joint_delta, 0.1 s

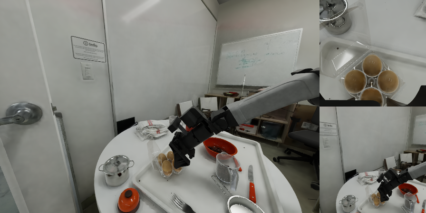R joints 17 154 119 -13 -1 -1, 591 186 62, 63 21 -75, 32 -95 0, 57. Camera 411 535 400, 62 -74 -25, -76 -64 2

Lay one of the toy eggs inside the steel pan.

R501496496508501500499
